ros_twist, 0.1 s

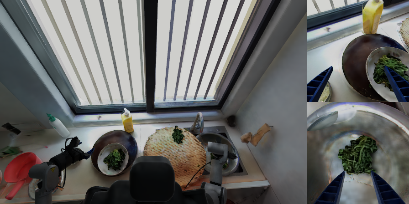R 378 -575 224, 16 -42 -89, -92 26 -29, 52. L 341 412 468, 76 -31 -58, -38 -92 0, 102. Camera -91 -27 1367, 69 -1 -73, 0 -100 1

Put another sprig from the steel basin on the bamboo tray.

right_twist: {linear: {x: 0.026, y: -0.120, z: -0.155}, angular: {x: 0.22, y: -0.05, z: -0.88}}
right_gripper: {position: 0.052}
left_twist: {linear: {x: 0.000, y: 0.000, z: 0.000}, angular: {x: 0.00, y: 0.00, z: 0.00}}
left_gripper: {position: 0.102}
